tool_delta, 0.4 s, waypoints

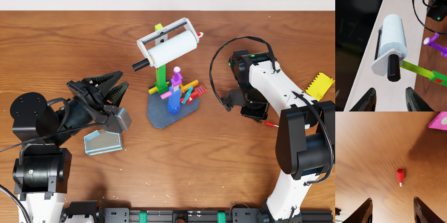R 289 832 282, 41 89 -19, 38 2 93, 37. L -101 534 255, 69 13 71, 25 88 -40, 27. Camera 909, 0 94 33, 100 0 0

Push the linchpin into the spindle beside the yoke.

R498511556493493493499 L500500500500500500499
